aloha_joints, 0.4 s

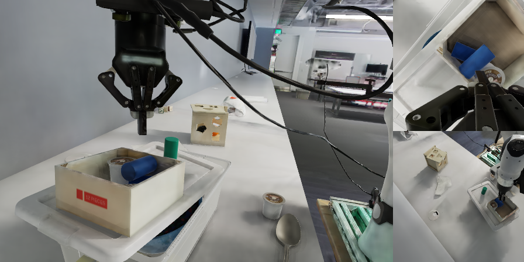R joints 5 8 19 -101 6 108 78, 532 268 227, -10 13 -99, 81 58 0, 0. Camera 354 611 341, 24 -93 -29, -96 -27 7
[0.093, 0.138, 0.335, -1.771, 0.100, 1.882, 1.365, 0.00]

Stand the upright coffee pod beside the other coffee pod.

[0.127, 0.183, 0.344, -1.735, 0.028, 1.945, 1.415, 0.00]
